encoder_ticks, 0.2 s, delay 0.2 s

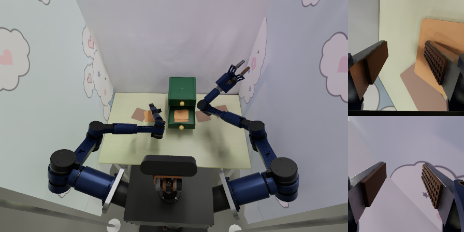R joints 161 -87 36 -25 -114 -13, 654 -382 475, 45 -69 57, -20 -70 -69, 46. L joints 24 90 -57 -22 74 -26, 630 186 47, 71 29 -64, -59 -24 -77, 46. Camera -187 -29 1282, 52 3 -85, 4 -100 -1
3879,1062,2456,1762,756,1894,46,2325,3068,1401,1796,2893,1756,46

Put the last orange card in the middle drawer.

3879,1061,2458,1761,758,1896,45,2340,3082,1427,1811,2877,1754,45
